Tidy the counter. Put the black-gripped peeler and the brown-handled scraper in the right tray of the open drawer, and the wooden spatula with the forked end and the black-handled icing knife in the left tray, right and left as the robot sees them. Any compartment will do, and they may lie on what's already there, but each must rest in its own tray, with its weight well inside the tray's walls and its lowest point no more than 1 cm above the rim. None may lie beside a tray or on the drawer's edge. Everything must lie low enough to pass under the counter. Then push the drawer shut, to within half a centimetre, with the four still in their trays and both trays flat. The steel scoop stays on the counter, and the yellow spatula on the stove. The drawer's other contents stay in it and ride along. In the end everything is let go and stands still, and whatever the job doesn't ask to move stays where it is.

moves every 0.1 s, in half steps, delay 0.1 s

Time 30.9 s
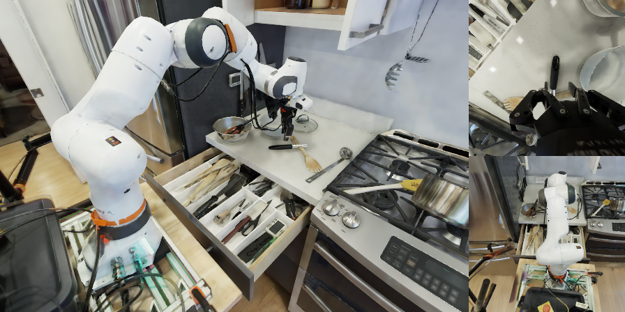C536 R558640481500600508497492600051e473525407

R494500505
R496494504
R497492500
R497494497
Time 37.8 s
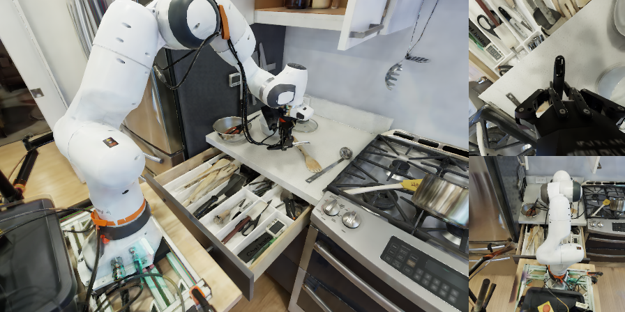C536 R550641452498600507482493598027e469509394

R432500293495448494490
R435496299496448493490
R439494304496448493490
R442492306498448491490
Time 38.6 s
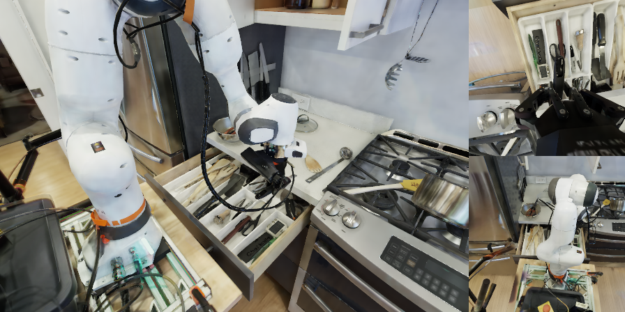C536 R531646396499600503442497582027e461493372

R476582400499472493490
R488602443500482494490
R503620468500488494490
R512626484500492497490
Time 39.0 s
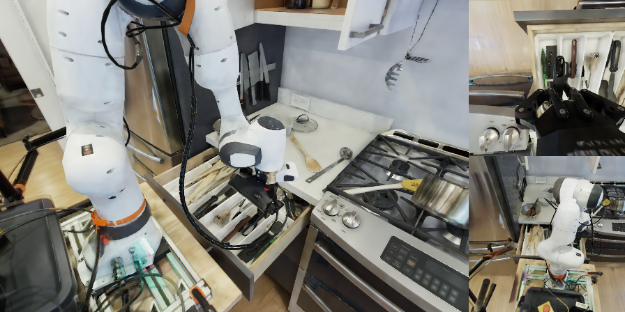C536 R523658379501600502432499573027e468496369

R516626491
R521618494
R528612496
R530600497
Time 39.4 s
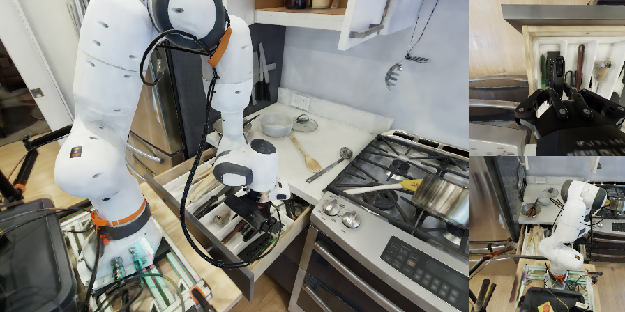C536 R519673376501600501431500572027e481506369

R530594497
R530582500
R530574500
R532554503
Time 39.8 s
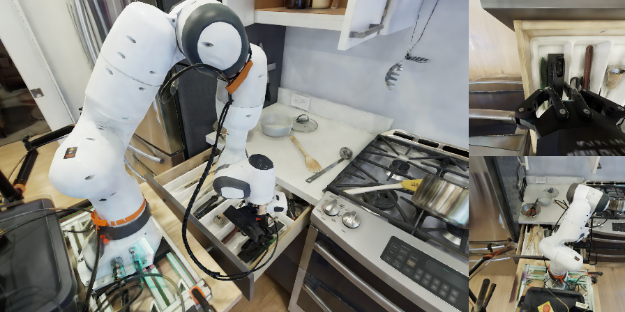C536 R518683375501600501431500573027e490515368

R534538504
R535526506
R534520507
R534516507
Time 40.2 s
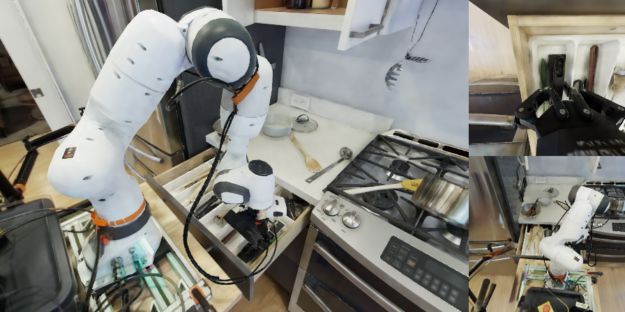C536 R519686375501600501431500573027e493519367

R528516504
R517514501
R508510500
R500504500
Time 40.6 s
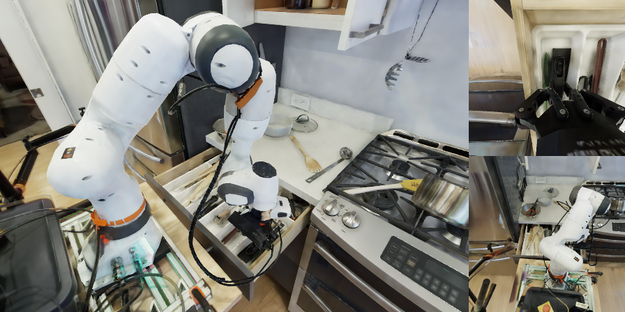C536 R522688375502600502431500572027e494520367

hold
R497496500
R497496500
R497496500
R497496500
R497496500
R497496500
R497496500
R497496500
R497496500500500500514
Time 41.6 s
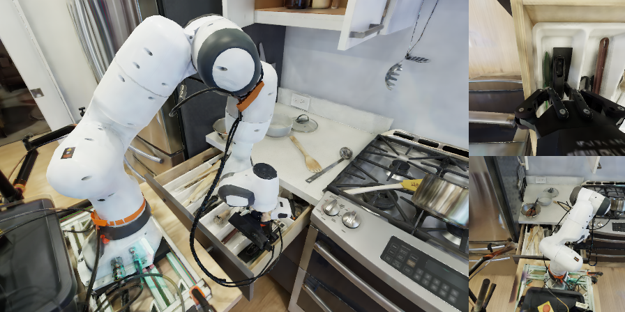C536 R522689375502600502430500572027e495521366

R497496500500500500512
R497496500500500500512
R500496497500500500506
R503494494
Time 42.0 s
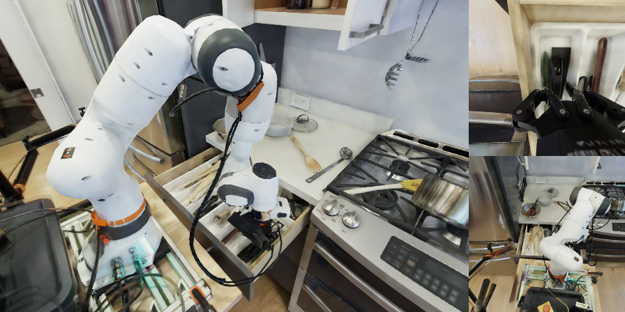C536 R522689376502600503430499571039e495521366

R503496494
R502496493
R502496493
R500498494
R502498496
R502500496
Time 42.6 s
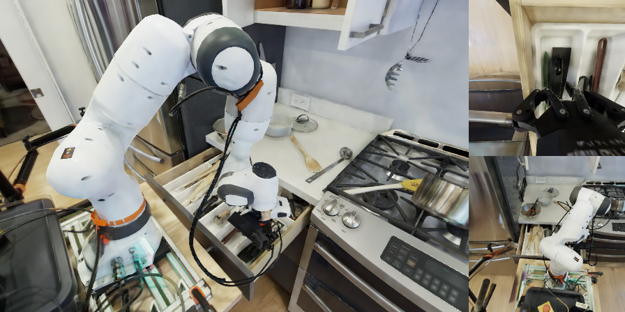C536 R522688376502600503430500571039e494520366

R502462496
R500426497
R505372506499490501500
R506332519497478503500
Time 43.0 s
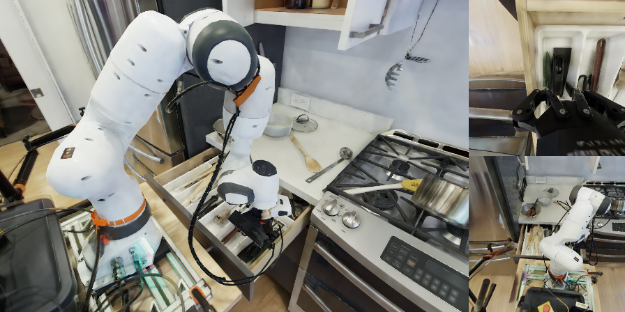C536 R524682374503600502430501571039e488514367

R509306546497466506505
R508298568497458506505
R520316601497456506505
R532340620497454506500
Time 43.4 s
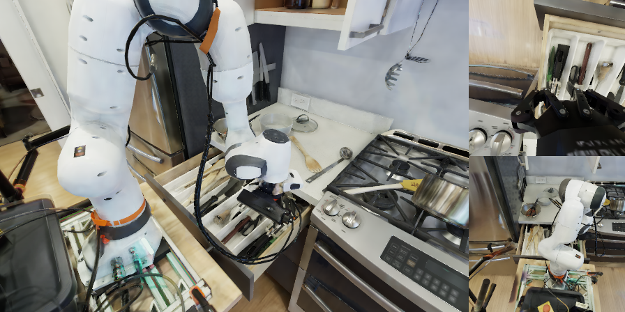C536 R529659379502600501419501559044e472499368

R552388642497456506500
R574428657494456505500
R592470668494458505500
R602500678491460505500
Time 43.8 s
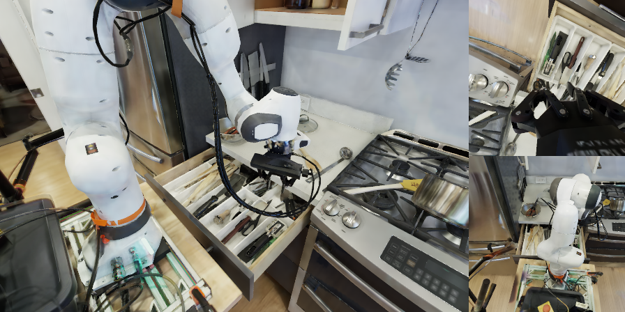C536 R538637400502600500407501537044e460492370

R607522684493460507500
R610536690493458507500
R612540693493458507500
R612540696493456507500
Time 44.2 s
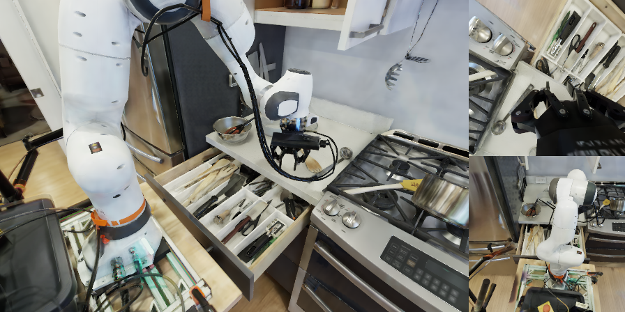C536 R553635423502600498402502520044e468500379

R612540699493456507500
R612540701494456505500
R608542700494456505500
R599544694494458505500
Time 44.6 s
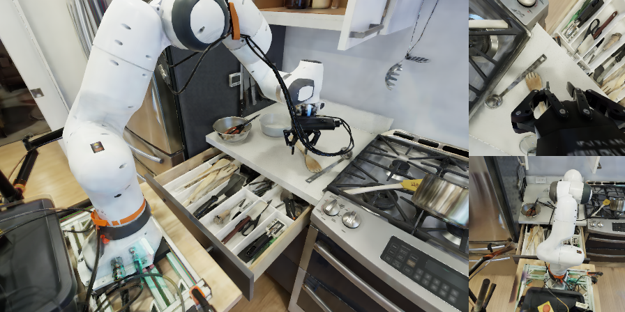C536 R567634443502600495400502503044e477512388

R571546652497468506500
R558546631498474504500
R546540612498476504500
R525536589500480506500
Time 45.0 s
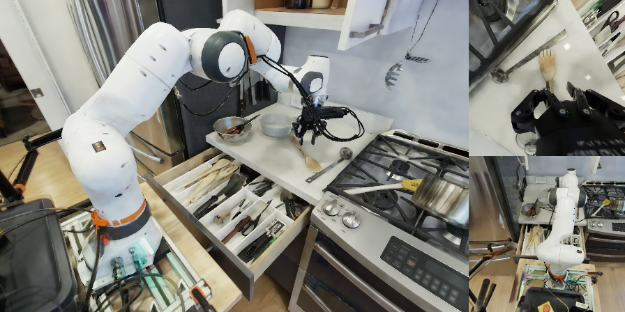C536 R580635461503600492401502489044e486531397

R508538571501484504500
R493540555503488506500
R485538546503490506500
R480534540503492506500
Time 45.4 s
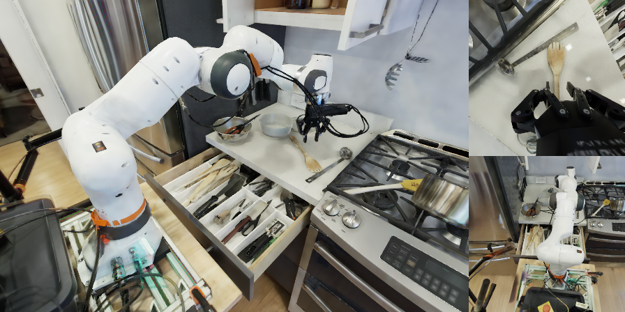C536 R583636465503600492401502486044e489540400

R477532537501492507500
R480530535501492504500
R489520526
R496508517
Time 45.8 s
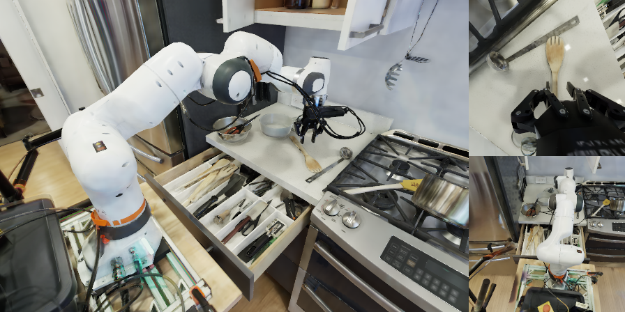C536 R580640469501600492402500483044e489544401

R501498507
R504492502
R501492499
R499496496
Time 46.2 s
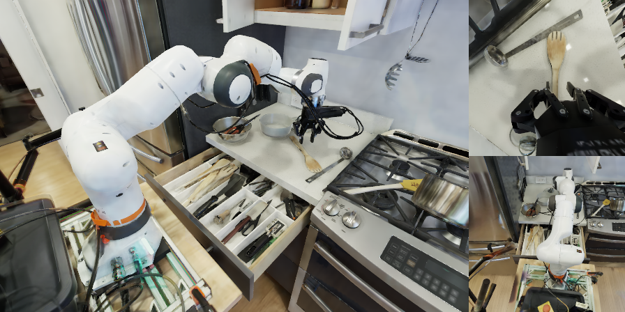C536 R581640471502600492402501482044e489546402

R497500494
R497500494
R496500496
R494500497
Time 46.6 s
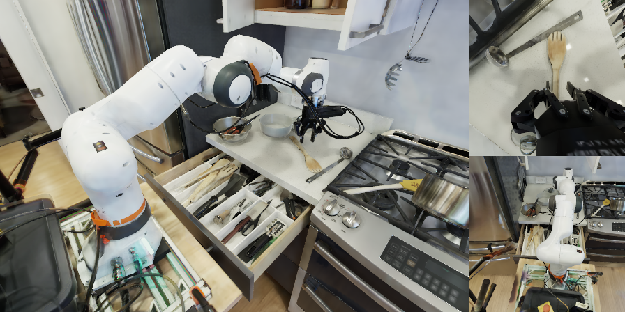C536 R581640470502600493402501482044e489546402

R494500500
R496500498
R496500498
R496500498
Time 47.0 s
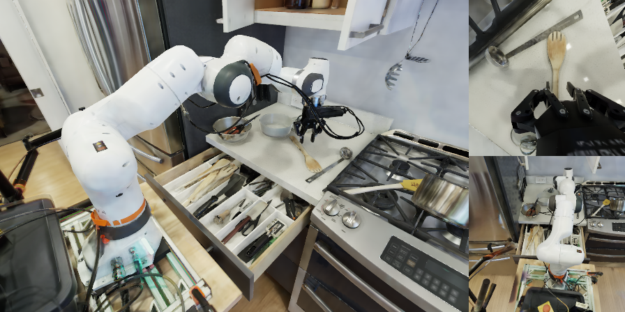C536 R581640470502600493402500482044e489546402

R497500497
hold
R499496499
R500496500
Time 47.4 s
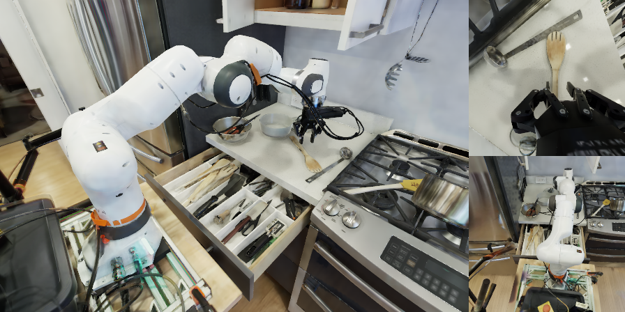C536 R581641470501600493402500482044e489546402

R500496500
hold
hold
hold
hold
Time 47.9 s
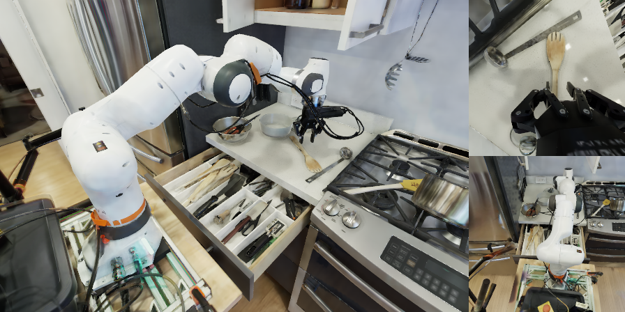C536 R581640470501600493402500482044e489545402

hold
hold
R500526500
R499552501
R500566503
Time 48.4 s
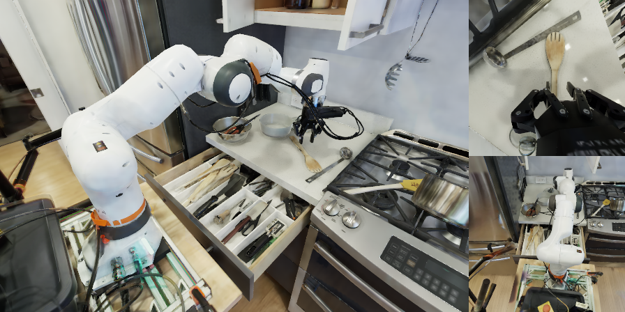C536 R580642469500600492402499482044e489546402

R504572504
R508564509
R509554510
R512542510
